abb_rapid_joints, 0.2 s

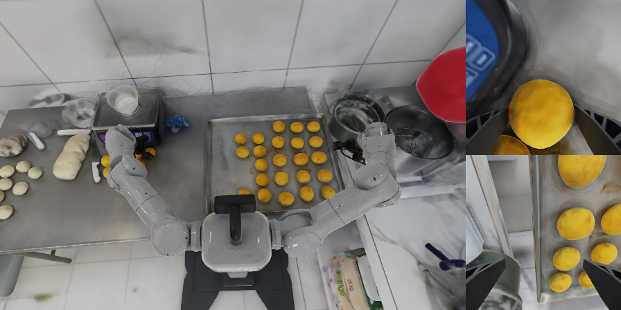R joints -123 37 76 -68 -68 -38 -39, 451 -544 134, 34 14 -93, -1 99 15, 89. L joints 167 50 -103 -39 -89 8 -59, 523 477 18, 19 -19 -96, -71 -70 -1, 81. Camera -164 -6 1200, 49 1 -87, -3 -100 -2
T_ROB_R: MoveAbsJ [-122.9,37.1,76.0,-67.7,-68.4,-37.6,-39.0], vmax, fine, tool0;
T_ROB_R: g_MoveTo 89.1;
T_ROB_L: MoveAbsJ [167.2,49.6,-103.1,-38.8,-89.0,8.0,-59.0], vmax, fine, tool0;
T_ROB_L: g_MoveTo 81.1;

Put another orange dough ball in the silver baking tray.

T_ROB_R: g_MoveTo 89.4;
T_ROB_L: MoveAbsJ [167.3,49.8,-103.3,-38.5,-89.2,7.9,-59.1], vmax, fine, tool0;
T_ROB_L: g_MoveTo 81.8;
